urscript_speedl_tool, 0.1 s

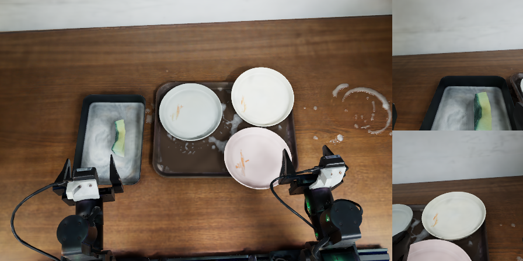R 248 723 226, -12 11 99, 99 6 11, 95. L -248 718 202, -13 9 99, 99 8 13, 95. Camera 892, -1 93 36, 100 1 0

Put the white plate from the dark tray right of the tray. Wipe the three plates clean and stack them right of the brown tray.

speedl(in_tool([0.003, -0.051, 0.026, -0.28, -0.23, 0.32]), a=5) # right
rq_move(108) # right
speedl(in_tool([0.009, 0.009, 0.026, -0.02, -0.33, -0.02]), a=5) # left
rq_move(94) # left
